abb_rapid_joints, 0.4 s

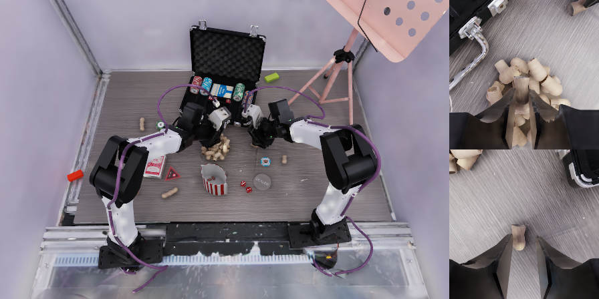R joints 15 101 54 -8 -24 -32, 366 -151 41, 40 54 -74, 81 -58 1, 27. L joints -33 112 68 1 22 19, 377 -6 62, 36 -69 -63, -88 -47 1, 16. Camera -154 18 955, 47 -4 -88, -10 -99 0
T_ROB_R: MoveAbsJ [14.5,100.8,54.4,-8.3,-24.5,-31.8], vmax, fine, tool0;
T_ROB_R: g_MoveTo 27.2;
T_ROB_L: MoveAbsJ [-33.3,111.9,67.9,1.2,22.0,19.0], vmax, fine, tool0;
T_ROB_L: g_MoveTo 16.1;

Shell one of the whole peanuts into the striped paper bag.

T_ROB_R: MoveAbsJ [14.8,102.6,52.4,-6.0,-24.4,-31.5], vmax, fine, tool0;
T_ROB_R: g_MoveTo 26.1;
T_ROB_L: MoveAbsJ [-33.3,111.9,67.9,0.9,22.0,19.0], vmax, fine, tool0;
T_ROB_L: g_MoveTo 13.4;
